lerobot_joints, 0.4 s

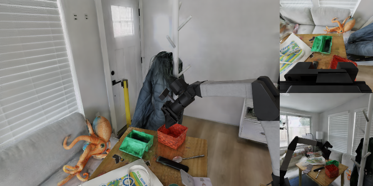R joints -17 111 98 -38 -19 -18, 476 -101 157, 66 14 -74, 16 -99 -4, 25. Camera 215 578 623, 49 -79 -36, -86 -50 -6
{"j1.pos": -16.9, "j2.pos": 111.1, "j3.pos": 98.0, "j4.pos": -37.9, "j5.pos": -18.9, "j6.pos": -18.5, "grip.pos": 34}

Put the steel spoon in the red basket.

{"j1.pos": -31.8, "j2.pos": 96.7, "j3.pos": 78.2, "j4.pos": -47.7, "j5.pos": -43.3, "j6.pos": -56.1, "grip.pos": 34}
